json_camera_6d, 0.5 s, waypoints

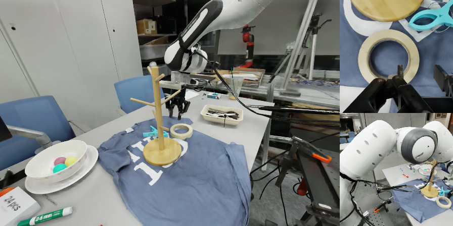R 27 20 708, -11 97 24, -80 -23 56, 49. Camera 414, -5 -89 -45
{"arm": {"position": [0.027, 0.020, 0.708], "rotation": [-0.592, 0.127, -0.796, -0.798, -0.228, 0.558], "gripper": 0.049}}

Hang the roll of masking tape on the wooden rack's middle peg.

{"arm": {"position": [0.020, 0.079, 0.722], "rotation": [-0.590, 0.130, -0.797, -0.801, -0.223, 0.556], "gripper": 0.050}}
